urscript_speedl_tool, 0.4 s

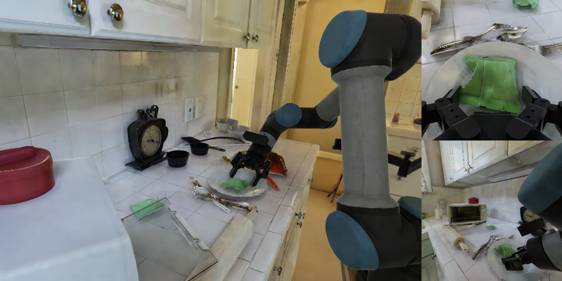R 132 435 881, -50 67 -55, -74 0 67, 85. Camera 466, 2 31 95, 100 -5 0

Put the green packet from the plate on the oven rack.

speedl(in_tool([0.000, -0.001, -0.001, 0.01, 0.00, 0.00]), a=5)
rq_move(120)
